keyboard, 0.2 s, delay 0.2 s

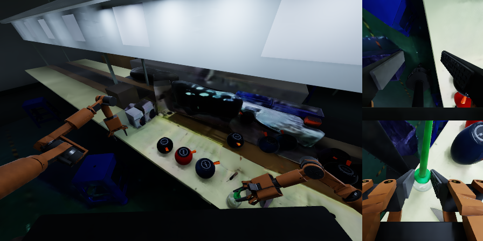R 270 676 206, -57 82 3, 5 0 100, 31. L -465 642 584, 0 100 1, 76 -1 65, 70. Base. Camera 789, -2 64 77, 100 3 0

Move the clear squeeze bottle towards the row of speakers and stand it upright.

R> a1 r2 w1 z38 L> z2
